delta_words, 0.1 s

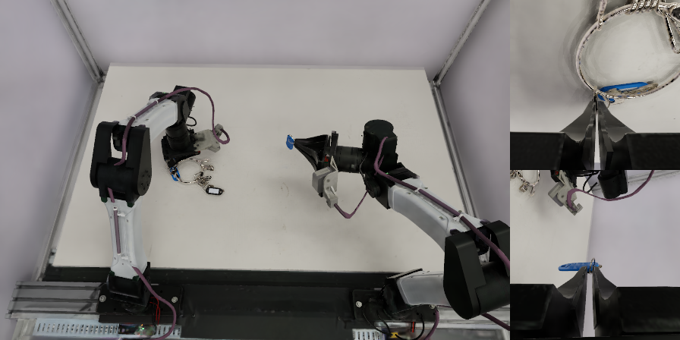R 100 733 488, -95 18 24, -9 -93 34, 2. L -243 936 562, -2 100 -3, 24 -3 -97, 2. Camera 956, 0 87 50, 100 0 0

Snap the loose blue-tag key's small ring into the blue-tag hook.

R right 0 close 2 L left 2 up 3 away 5 tipaway 0 close 2
